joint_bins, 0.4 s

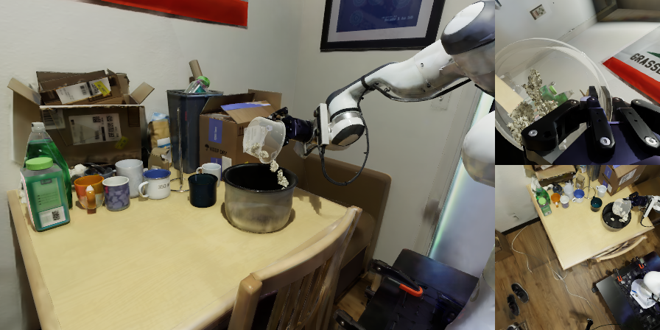R joints -74 54 43 -96 62 92 -11, 618 -162 311, 41 88 22, 40 -40 83, 7. Camera 112 493 456, 62 -72 -33, -74 -67 6

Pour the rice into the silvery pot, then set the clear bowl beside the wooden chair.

120 164 132 148 138 91 129 0
